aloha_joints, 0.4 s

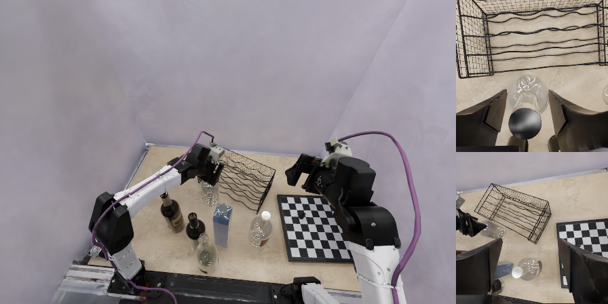R joints 7 60 91 -53 -1 16, 279 -250 408, 91 15 -39, 5 -96 -26, 88. L joints -30 100 87 -32 0 0, 404 69 193, 60 -36 -71, -51 -86 0, 64. Camera -94 -27 873, 70 3 -72, 8 -100 3
[-0.530, 1.746, 1.515, -0.554, 0.001, -0.004, 0.73, 0.124, 1.048, 1.583, -0.920, -0.024, 0.277, 1.00]

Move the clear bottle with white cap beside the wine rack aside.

[-0.531, 1.737, 1.488, -0.545, -0.004, -0.010, 0.28, 0.156, 1.056, 1.584, -0.917, -0.019, 0.273, 0.74]
